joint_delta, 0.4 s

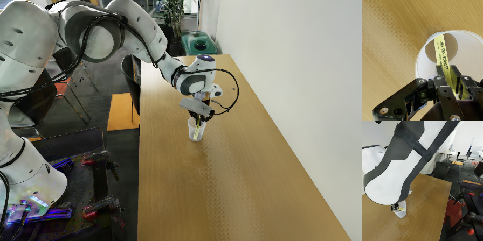R joints 15 48 -2 -94 1 142 -28, 656 155 96, -1 -1 -100, -64 77 0, 16. Camera 324 -467 798, 25 67 -70, 94 -35 1

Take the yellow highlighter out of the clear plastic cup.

R498375502460499417493484
